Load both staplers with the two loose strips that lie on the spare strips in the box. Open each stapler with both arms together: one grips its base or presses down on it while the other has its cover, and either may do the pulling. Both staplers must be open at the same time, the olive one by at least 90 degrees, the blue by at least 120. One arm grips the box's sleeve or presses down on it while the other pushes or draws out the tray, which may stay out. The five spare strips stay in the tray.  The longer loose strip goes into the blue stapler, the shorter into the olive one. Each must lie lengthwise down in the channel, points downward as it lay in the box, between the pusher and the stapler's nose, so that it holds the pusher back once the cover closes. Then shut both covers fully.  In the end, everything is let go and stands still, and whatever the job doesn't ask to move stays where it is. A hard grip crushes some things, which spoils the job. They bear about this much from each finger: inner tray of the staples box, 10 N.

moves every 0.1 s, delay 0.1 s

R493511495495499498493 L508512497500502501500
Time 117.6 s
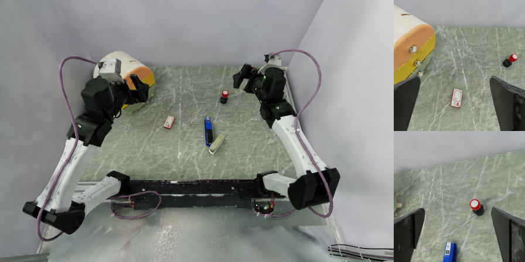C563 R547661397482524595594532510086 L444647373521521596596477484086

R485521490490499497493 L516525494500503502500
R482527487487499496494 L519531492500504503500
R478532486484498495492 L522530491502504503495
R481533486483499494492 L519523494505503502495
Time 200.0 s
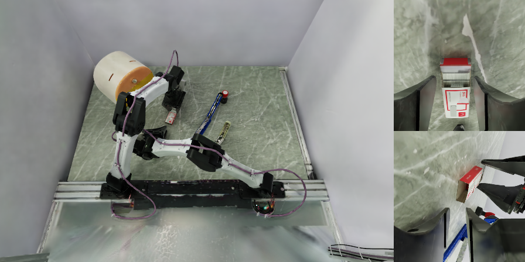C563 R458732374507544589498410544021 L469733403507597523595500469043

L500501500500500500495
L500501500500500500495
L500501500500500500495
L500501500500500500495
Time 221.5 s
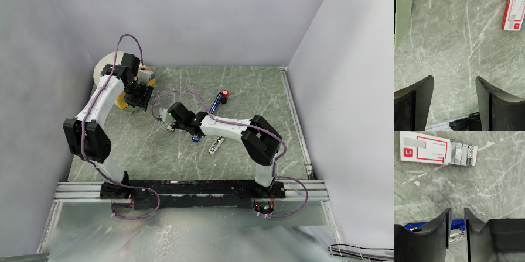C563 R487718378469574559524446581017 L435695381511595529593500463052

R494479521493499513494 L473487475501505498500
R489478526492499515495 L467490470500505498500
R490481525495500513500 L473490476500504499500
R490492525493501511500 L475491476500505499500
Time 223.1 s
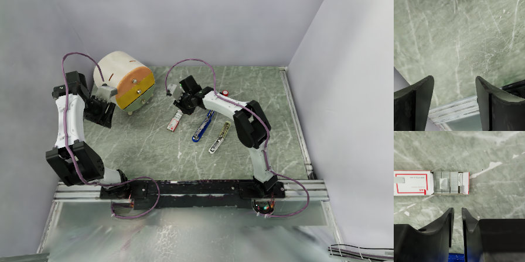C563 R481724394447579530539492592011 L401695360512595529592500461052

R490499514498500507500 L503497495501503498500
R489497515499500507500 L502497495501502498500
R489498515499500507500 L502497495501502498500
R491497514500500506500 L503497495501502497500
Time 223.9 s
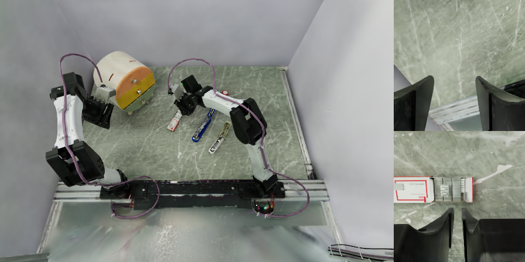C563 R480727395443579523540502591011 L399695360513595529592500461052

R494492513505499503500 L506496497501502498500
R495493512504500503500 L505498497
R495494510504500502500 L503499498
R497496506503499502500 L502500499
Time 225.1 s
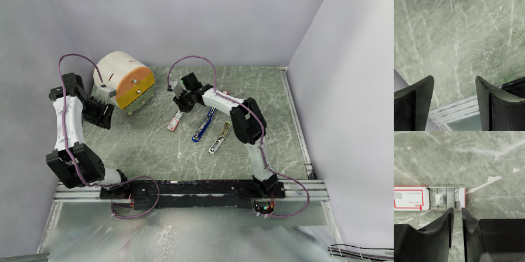C563 R478725398440576526540500592011 L401694359515594530591498459052

R494509508500502499500
R493508508
R495504507
R495503506500503500500
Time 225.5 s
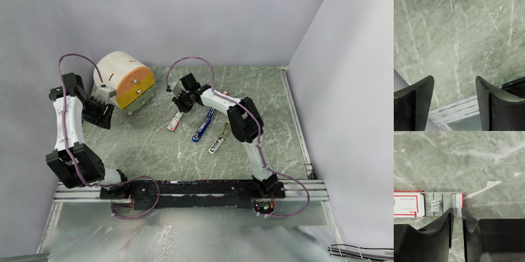C563 R477728400440576526540500592011 L401694359515594530591498459052

R496503505500503500500
R496505505500503500500
R496506504500503500500
R497504503500503500500
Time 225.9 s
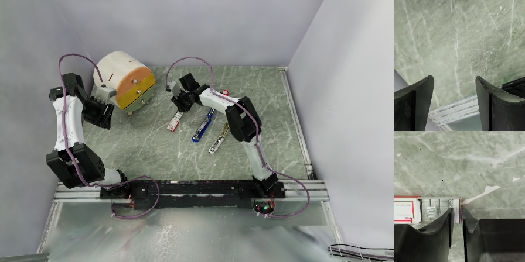C563 R476730401440576526540500592011 L401694359515594530591498459052

R498500502500503500500
R498498502501503500500
R499497502501503500500
R499498502
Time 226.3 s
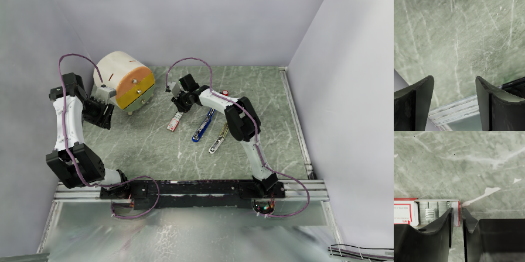C563 R475731402440576526541500591011 L401694359515594530591498459052

R500498501
hold
hold
hold
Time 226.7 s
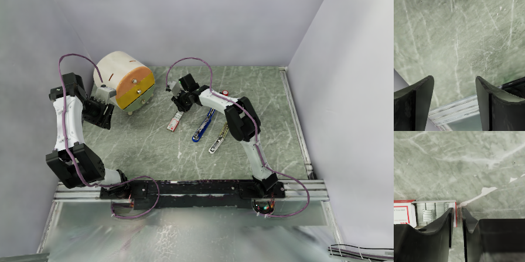C563 R476731403441576528543500590011 L401694359515594530591498459052

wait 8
R499499499
R499499498
R499499497
R499499496
R499500496
R499501496
R499502496
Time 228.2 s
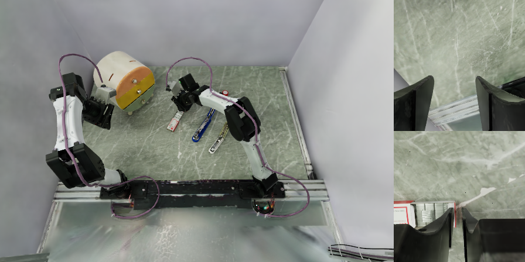C563 R475731403441576529543499590011 L401694359515594530591498459052

R500502496
R500503495
R500504495
R500505495
R500504495
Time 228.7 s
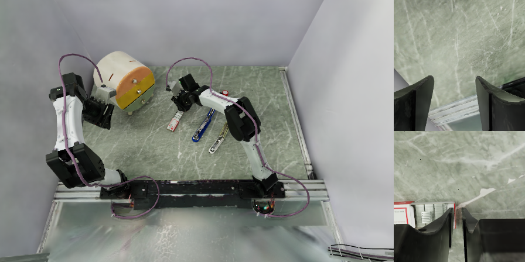C563 R475731403441575529543499590011 L401694359515594530591499459052

R500504496
R500504495
R500505495
R500506495
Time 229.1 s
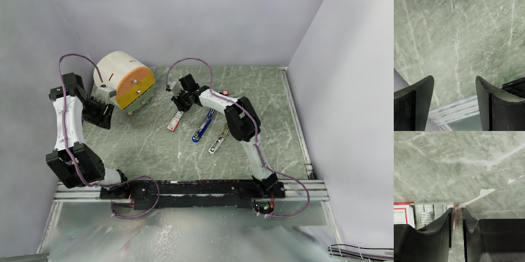C563 R475731403441575529543499590011 L401694359515594530591499459052

R500506495
R500500500500500500500
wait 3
R500500500500500500504
hold
hold
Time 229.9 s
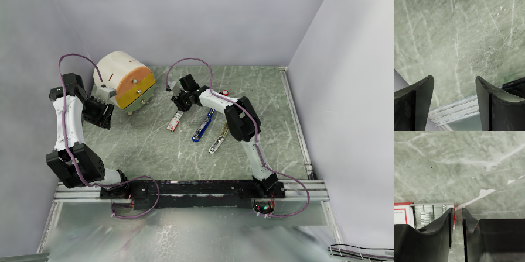C563 R475731403440575530543499590014 L401694359515594530591499459052

hold
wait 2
R500500499500500500506
R500501499500500500506
hold
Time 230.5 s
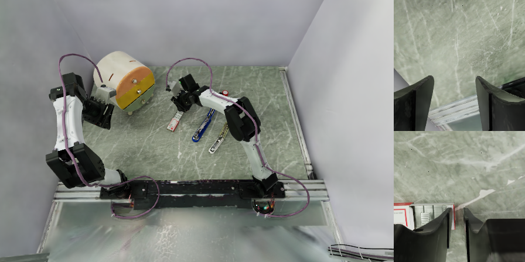C563 R475731403440575530543499590019 L401694359515594530591499459052

hold
hold
hold
R500501499500500500505
R500500499500500500505
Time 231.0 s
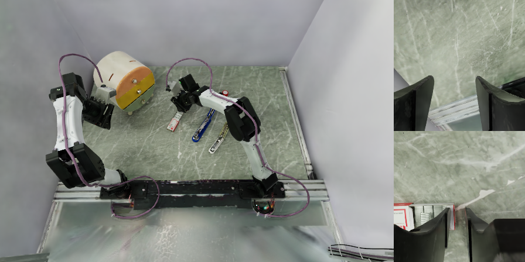C563 R475731404440574530543499590020 L401694359515594530591499459052

hold
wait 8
R500492500501500500500
R500485501502500501500
R499479501503500502500
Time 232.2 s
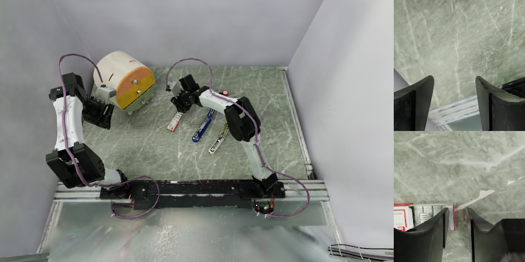C563 R475731403440574530543498590024 L401694359515594530591499459052

R498474502504500503500
R498478502503500503500
R498486502
R499494501
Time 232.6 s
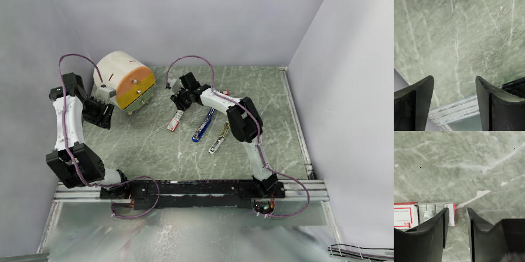C563 R475726404439572532543497590024 L401694359515594530591499459052

R499498501
R499498501
R499498501
R500498492
R501499485499500500500
R501499479
R498494487
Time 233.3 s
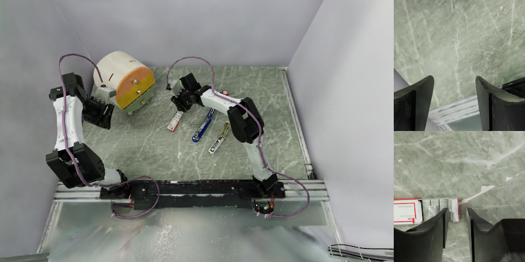C563 R476727399440574530543499590024 L401694359515594530591499459052

R497492492503500502494
R497492496503500502494
R499495496503501501495
R498495495
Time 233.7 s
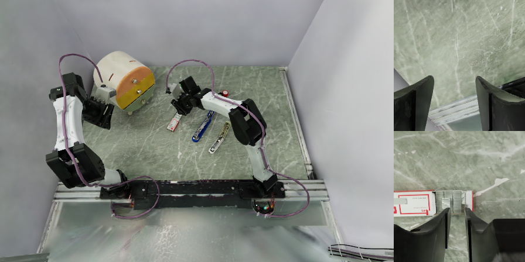C563 R476726395440575529543499590019 L401694359515594530591499459052

R497495495503500502500
R497494495503500502500
R497494496503500502500
R497493499503501502500
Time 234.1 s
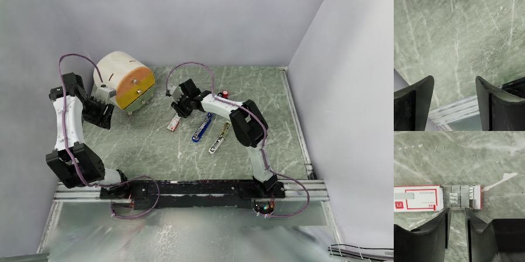C563 R476727392440575528542499591019 L401694359515594530591499459052

R497494502503501502500
R497494504503501502500
R497495505503500502500
R497496505503500502500
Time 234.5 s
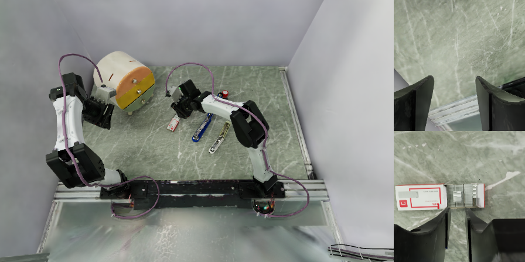C563 R476726391440575529543499590019 L401694359515594530591499459052

R497495505503500502500
R498496504503500502500
R499497503
R499497502
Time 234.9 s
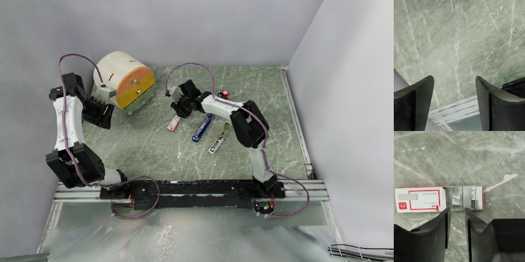C563 R476726392439574530543498590019 L401694359515594530591499459052

R499498502
hold
hold
hold
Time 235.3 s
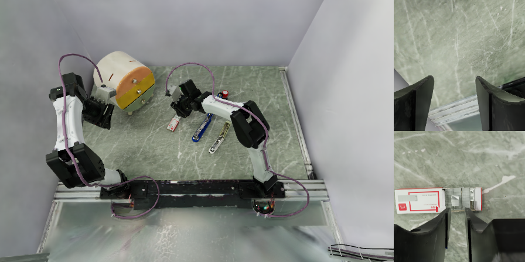C563 R475725393439573531543497590019 L401694359515594530591499459052

R496503501499500499500
R493506501
R491507502498500499500
R489509502
R489512502497499498500
R493521500495500496500
R496528499494500495500
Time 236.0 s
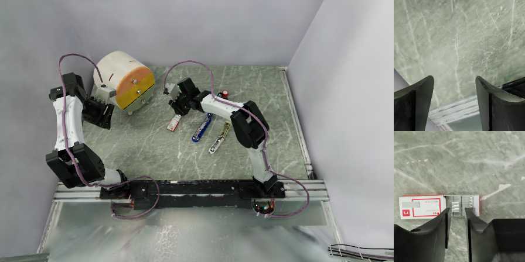C563 R472722394437571533542496591019 L401694359515594530591499459052

R499531496493500494500
R500527496494500495500
R499522497495500496500
R499519498496500497500
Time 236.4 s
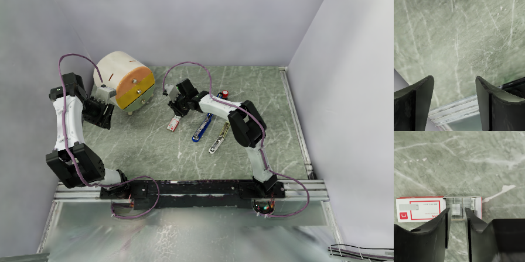C563 R472725394439573531542497591019 L401694359515594530591499459052

R499518498496500497500
R499518498496500497500
R499518498496500497500
R499517498496500497500
R500513497497500497500
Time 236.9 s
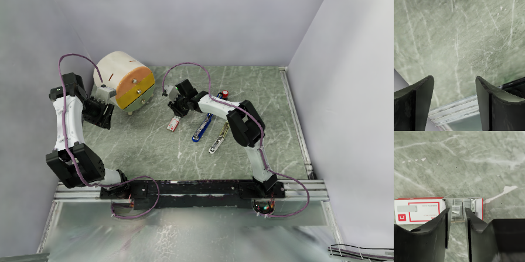C563 R472728394440574530542498591019 L401694359515594530591499459052

R500505498
hold
R499496501
R500497501
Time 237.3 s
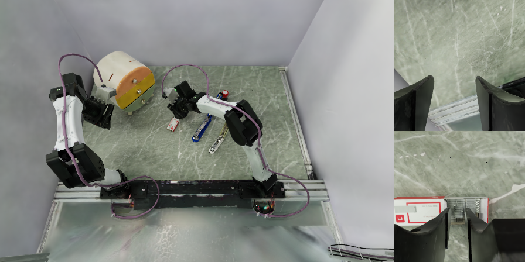C563 R472730393441576528542499591019 L401694359515594530591499459052

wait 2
R501501500
R501503500499500500500
R501505499
R501507499
R502507499
R501507499
R501507499
R501507499
R502507499
R501507499
R502507499
R502507499
R502506499
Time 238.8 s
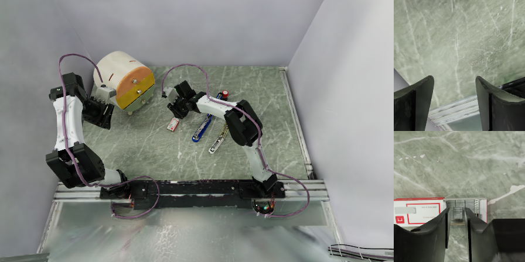C563 R472730393441576528542499591019 L401694359515594530591499459052

R501505499
R501502500
hold
hold
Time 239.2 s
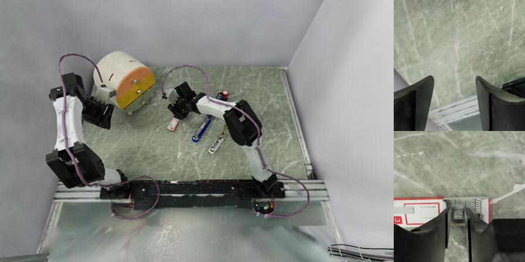C563 R472732393441576528542499591019 L401694359515594530591499459052

hold
R500499500499500500495
R500499500499500500495
R500499500500500500494
R500499500500500499494
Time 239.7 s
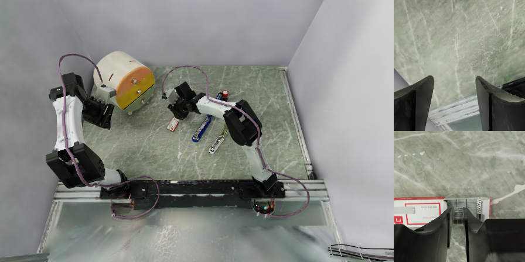C563 R472732392441576527542500591014 L401694359515594530591499459052

R500499500500500499495
hold
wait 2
R500495501500500500500
R499491501501500501500
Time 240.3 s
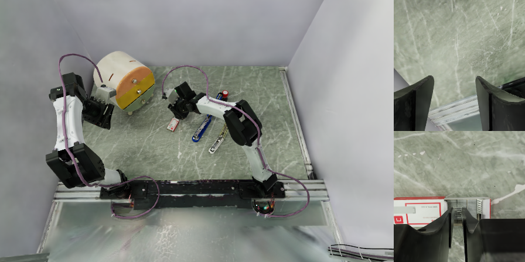C563 R472732392441576527542500591011 L401694359515594530591499459052

R498487502
R497483502503500502500
R497479503504500503500
R497475504504500504500
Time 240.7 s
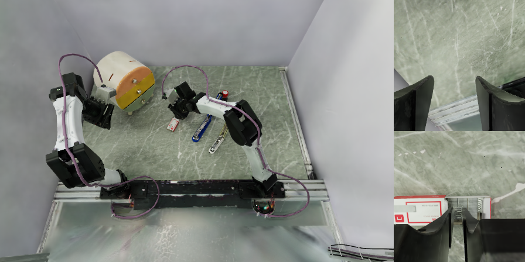C563 R472732392442577527542500591011 L401694359515594530591499459052

R497475505504500504500
R497475505504500504500
R496475504504500504500
R496475503505500504500
R495475503505500504500
R496476504504500504500
R497479504504500503500
R498487504503500502500
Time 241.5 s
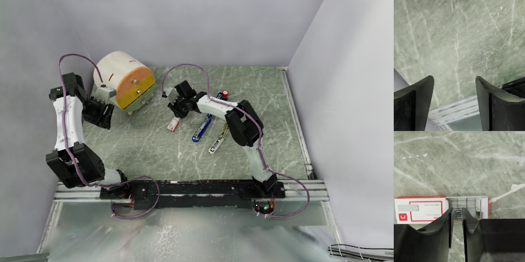C563 R472728393440575528542499591011 L401694359515594530591499459052

R498496501
R500503501
R500504501
R500504501
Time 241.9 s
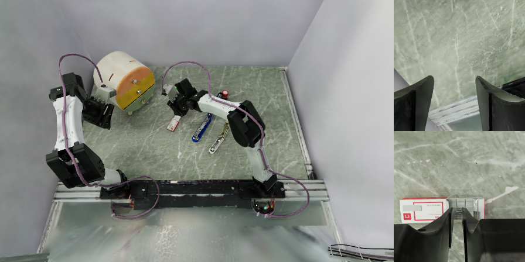C563 R471725393439573530542498591011 L401694359515594530591499459052

R500504500
R500504501
R500504501
R500504501
R500504501
R500504501
R500504501
R500504500
R501504500
R501504500
R501504500
R501504499
R501504499
R508498492499508499500
R515492485498516499500
R523487478497523500500
R525474472498527501500
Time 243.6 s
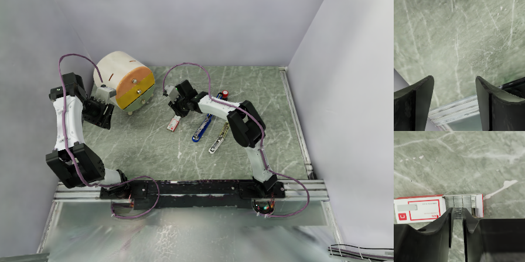C563 R476729391445577533551499586011 L401694359515594530591499459052

R521462474501528504500
R521460476503530505500
R525468476502531504500
R529478474500531502500
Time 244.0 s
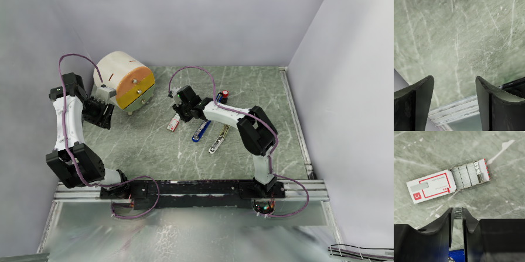C563 R480721384452575545567499574011 L401694359515594530591499459052

R531483473499532501500
R533486472498532500500
R536488470498532499500
R539489469497532499500
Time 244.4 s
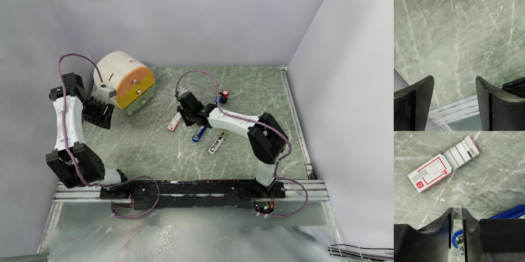C563 R487715376466575557586500551011 L401694359515594530591499459052

R541491468497533499500
R543492467497533498500
R544493466498533497500
R545494466498533497500
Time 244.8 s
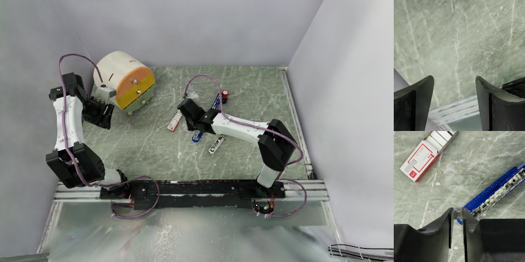C563 R494711369481575563596503526011 L401694359515594530591499459052

R547496465498533496500
R549496466498533496500
R551498466498533495500
R551498465498533495500
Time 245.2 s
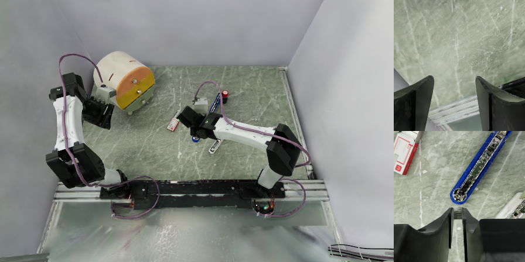C563 R501710360497577564600504500011 L401694359515594530591499459052

R551499465498533495500
R551500466499533494500
R542498475500525495500
R539501479501524494500
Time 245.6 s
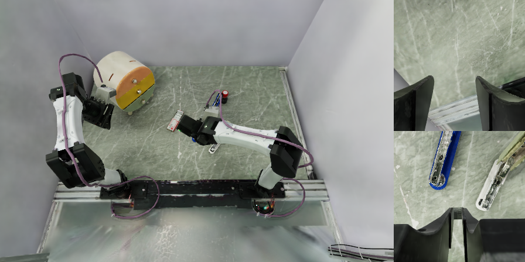C563 R509711352513580559597502476011 L401694359515594530591499459052

R535504483501522495500
R534507483501521494500
R530511486501518493500
R527514489500515492500
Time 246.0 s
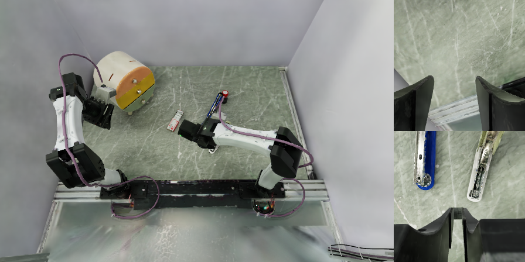C563 R513712348522581555589506455011 L401694359515594530591499459052

R525516491500512490500
R524516492499510490500
R524514492499509490500
R524513491499508490500
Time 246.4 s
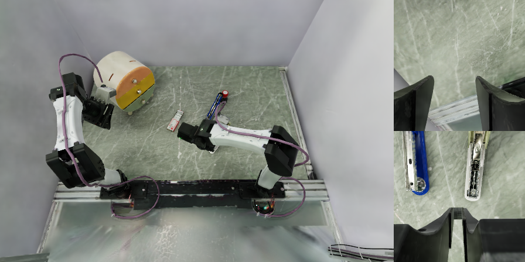C563 R514715348527581552584506446011 L401694359515594530591499459052

R524513491499508490500
R524511491499506489500
R523508491498504489500
R523505491498502489500
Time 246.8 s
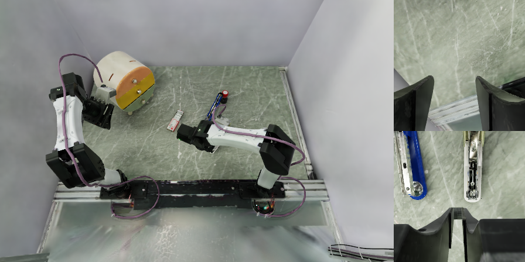C563 R514718348530581551581506441011 L401694359515594530591499459052

R523504491498501490500
R522503491498501490500
R522503491498501490500
R520502492498500490500
